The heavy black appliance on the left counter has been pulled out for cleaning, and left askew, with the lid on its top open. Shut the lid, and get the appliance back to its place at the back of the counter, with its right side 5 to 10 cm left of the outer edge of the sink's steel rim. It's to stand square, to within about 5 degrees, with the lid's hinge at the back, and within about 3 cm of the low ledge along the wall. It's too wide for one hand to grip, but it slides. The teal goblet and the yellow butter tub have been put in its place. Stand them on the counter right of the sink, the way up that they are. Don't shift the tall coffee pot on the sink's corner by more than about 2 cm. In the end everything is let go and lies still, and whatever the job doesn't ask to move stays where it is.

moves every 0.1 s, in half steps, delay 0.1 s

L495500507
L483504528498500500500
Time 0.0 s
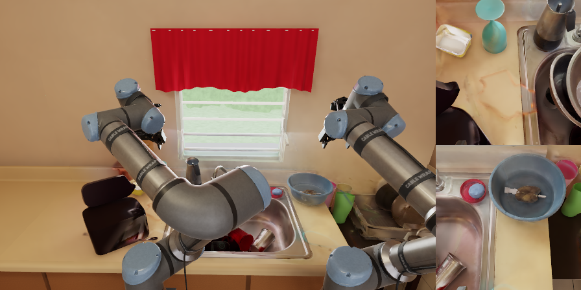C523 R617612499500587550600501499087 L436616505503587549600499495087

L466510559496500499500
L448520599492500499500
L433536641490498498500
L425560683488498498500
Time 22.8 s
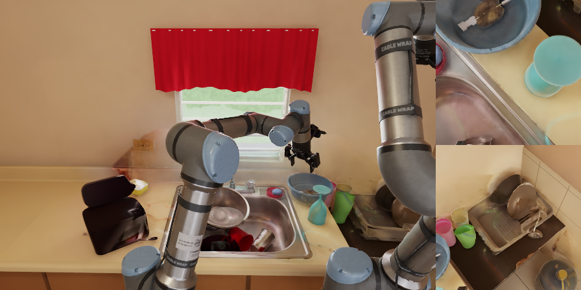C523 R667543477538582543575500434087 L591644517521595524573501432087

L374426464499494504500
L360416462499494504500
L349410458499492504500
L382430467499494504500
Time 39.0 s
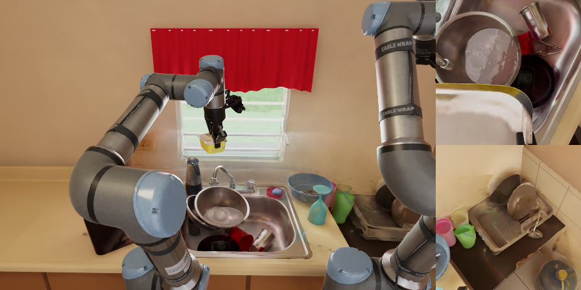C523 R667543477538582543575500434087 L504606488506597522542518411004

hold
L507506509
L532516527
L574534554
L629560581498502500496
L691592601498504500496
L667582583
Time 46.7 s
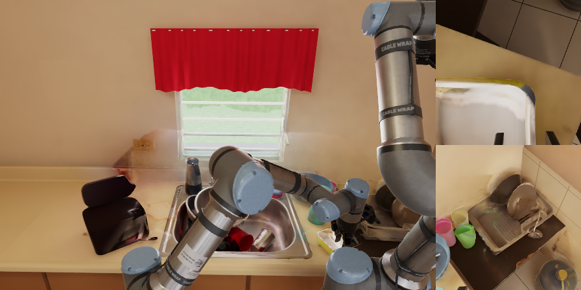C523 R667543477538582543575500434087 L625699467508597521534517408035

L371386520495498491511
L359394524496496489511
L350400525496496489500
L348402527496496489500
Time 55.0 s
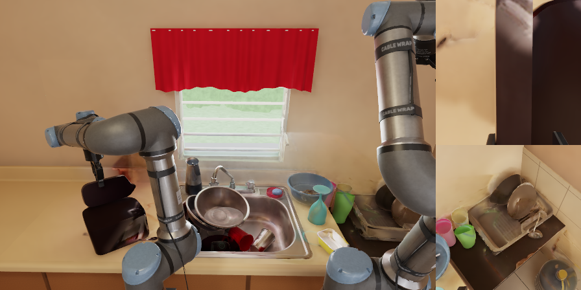C523 R667543477538582543575500434087 L374667519507599490554488417045

L523500467526500516500
L524500463527500518500
L521500471524500516500
L521502469526500516500
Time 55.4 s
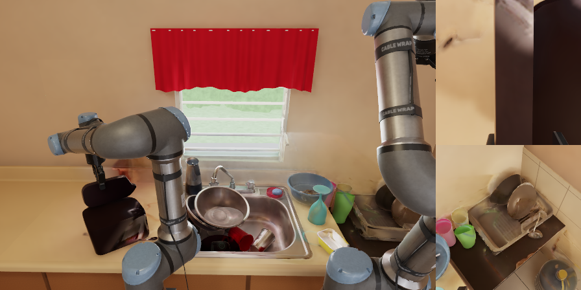C523 R667543477538582543575500434087 L377667516500600500555500416045

L523502467526500516500
L524504465527500518500
L521504471524500514500
L521506469524500516500
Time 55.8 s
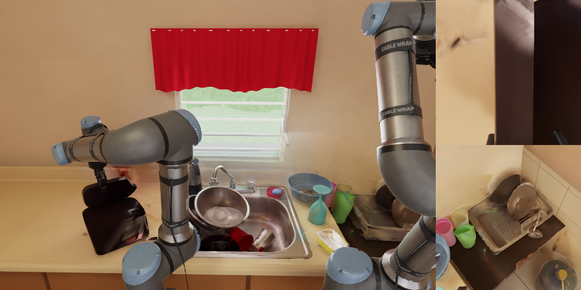C523 R667543477538582543575500434087 L379667512493599511554513417045

L523510469526500516500
L523512467527500518500
L520510473524500516500
L521514471526500516500
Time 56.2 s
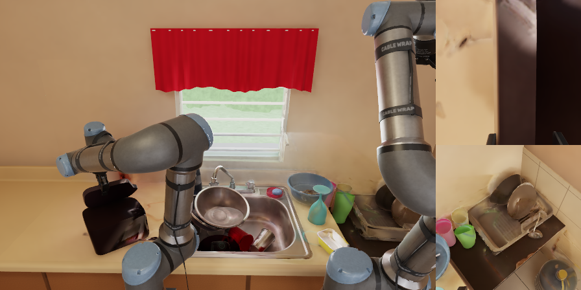C523 R667543477538582543575500434087 L381668508486597522553526419045

L521516471526500516500
L521520469528500517500
L518518475524500514500
L518520475524500516500
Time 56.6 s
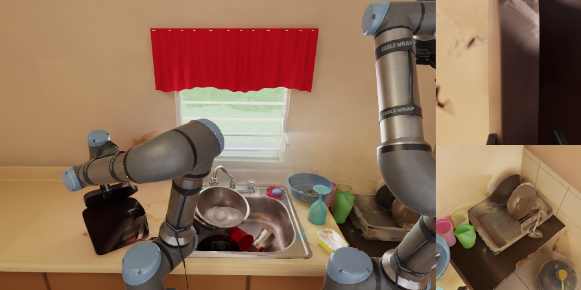C523 R667543477538582543575500434087 L384670505480593532551538422045

L520522475526500516500
L520526473527500518500
L518522478524500516500
L518526478524500516500
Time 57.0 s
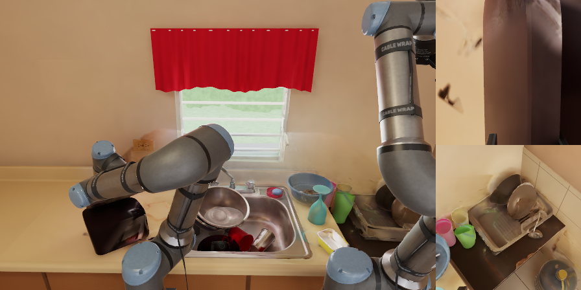C523 R667543477538582543575500434087 L385673502474587541548549427045

L516528478526500516500
L518532476527500518500
L515528480524500516500
L515530482526500516500
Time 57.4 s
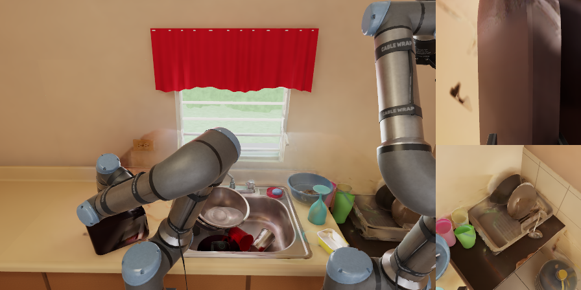C523 R667543477538582543575500434087 L387676500468580550544560433045

L515532482526500516500
L512528486522500514500
L516522478517500511500
L520514473511500508500
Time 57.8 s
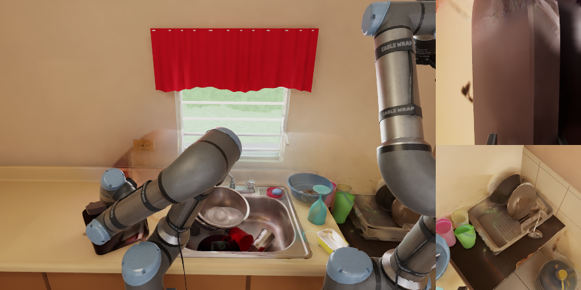C523 R667543477538582543575500434087 L388679498463573558540569439045

L518508476505500505500
L520504473
L523504469
L518504475
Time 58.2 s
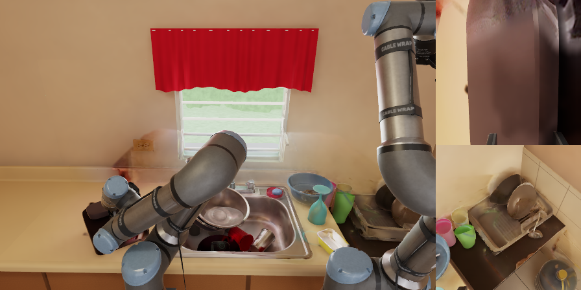C523 R667543477538582543575500434087 L390680494461571559539571441045

L518476478496500489500
L517450480491500478500
L515432480487492468500
L518420476484482463500
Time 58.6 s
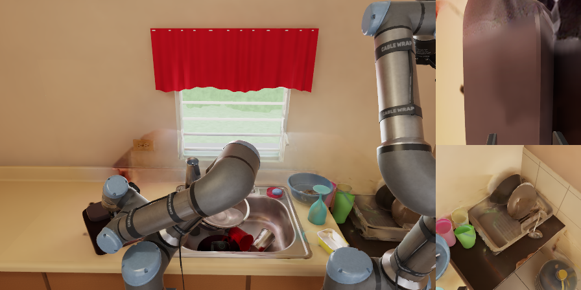C523 R667543477538582543575500434087 L392677492465574558542567440045

L518428475484470463540
L520438473484460463540
L518450473485454465540
L517460472487450468540
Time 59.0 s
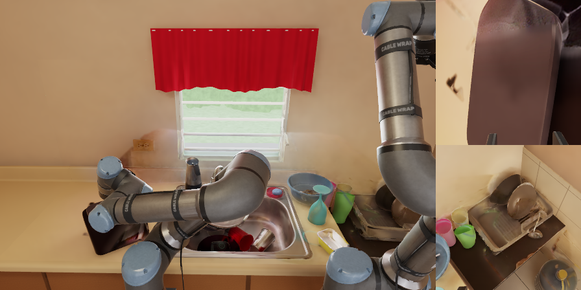C523 R667543477538582543575500434087 L394669489470583548560555442057

L514466474489446470530
L514470474491446470515
L514472474493446470500
L514472474494446471500
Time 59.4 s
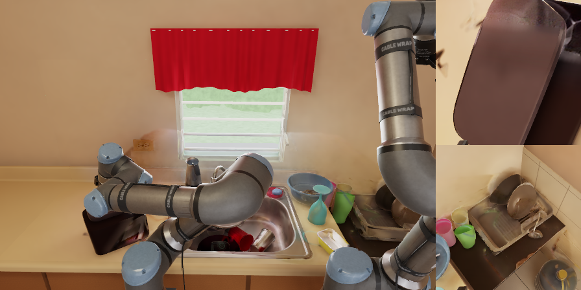C523 R667543477538582543575500434087 L395664485472588538578544455086

L516472474497446469500
L516472474499444469500
L516472474501444468500
L516472474503444468500
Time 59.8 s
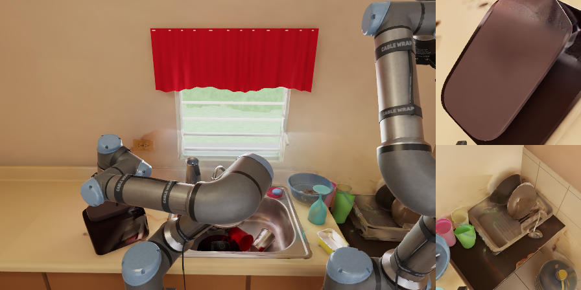C523 R667543477538582543575500434087 L397661482475592531591533474087

L516472474505446468500
L514472474507446469500
L514472474509446471500
L514472476511444471500
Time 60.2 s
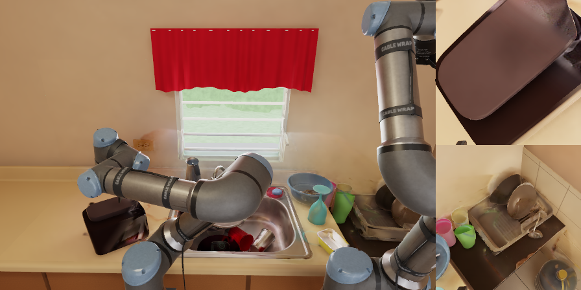C523 R667543477538582543575500434087 L399658479481594528598521496087

L516470476513444472500
L516470476515444472500
L516470476516446474500
L514470476518448475500
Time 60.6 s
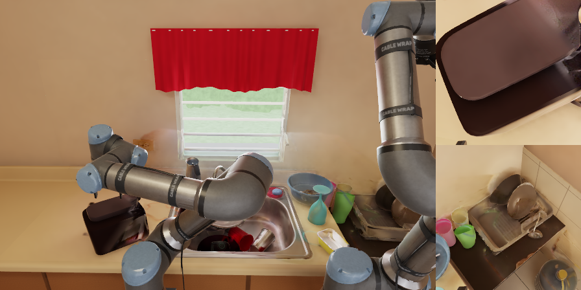C523 R667543477538582543575500434087 L400654476486595529598509520087

L511478481513462482500
L508486489510474487500
L505492495505486493500
L505496497503492496500
